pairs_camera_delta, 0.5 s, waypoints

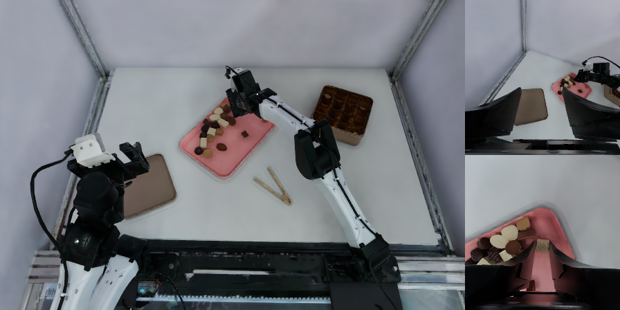R 20 -171 1172, -30 -19 94, 90 -38 21, 26. L -274 -11 764, -20 -81 56, 95 -30 -8, 90. Camera 946, -1 -51 -86

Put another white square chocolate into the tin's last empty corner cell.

R: position x=+3 y=-37 z=-61 rotation rx=+0.8 ry=-1.5 rz=-0.3 grip=-20 | L: rotation rx=+0.1 ry=+0.0 rz=+0.0
